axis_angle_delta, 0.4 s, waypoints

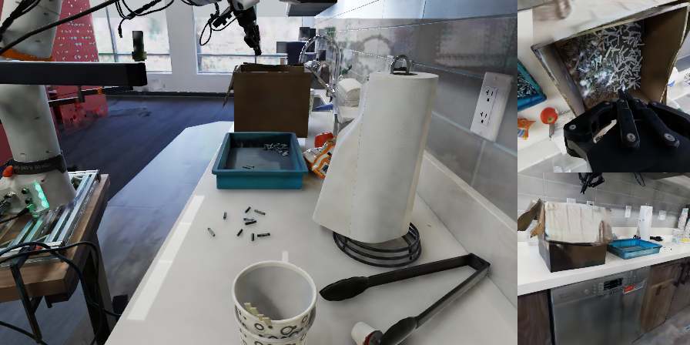R 714 322 324, 38 17 -91, 46 82 35, 5. Camera 383 -968 380, 23 89 -39, 97 -25 0

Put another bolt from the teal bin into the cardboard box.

position: 0.0 -0.9 -0.1; rotation: -0.25 0.97 -0.02 0.8; gripper: 2.0
